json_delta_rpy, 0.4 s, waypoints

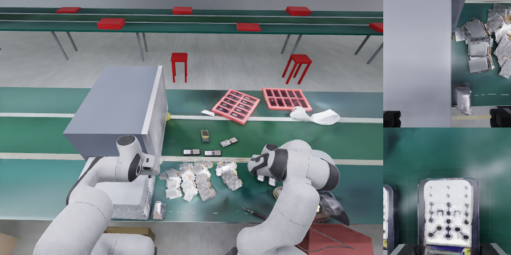R 496 -459 28, -3 -7 -100, 36 93 -8, 49. L 322 273 302, -3 -1 -100, -1 -100 1, 78. Camera -96 17 1131, 67 0 -74, 1 -100 1

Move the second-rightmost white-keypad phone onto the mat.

{"right": {"position": {"x": -12.1, "y": 3.8, "z": -10.0}, "rotation": {"roll": -0.2, "pitch": 0.0, "yaw": 0.7}, "grip": 0.60}}
